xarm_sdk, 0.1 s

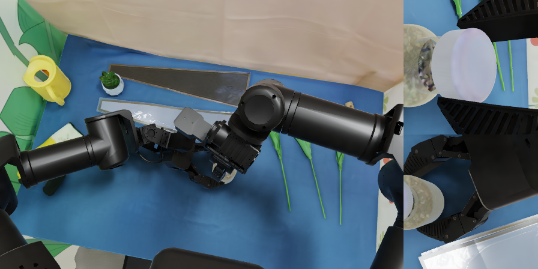R 332 -18 140, 0 0 -100, 91 -41 0, 46. L 334 -16 41, -6 -84 -54, -100 8 -1, 65. Camera 154 12 1011, 27 5 -96, 18 -98 0
right.set_servo_cartesian([332.1, -17.8, 140.0, 179.8, 0.1, 65.5])
right.set_gripper_position(360)
left.set_servo_cartesian([333.7, -15.6, 41.2, -179.4, -57.0, -95.0])
left.set_gripper_position(512)

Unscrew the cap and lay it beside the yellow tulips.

right.set_servo_cartesian([332.8, -18.7, 142.1, 179.5, 0.1, 65.6])
right.set_gripper_position(253)
left.set_gripper_position(394)
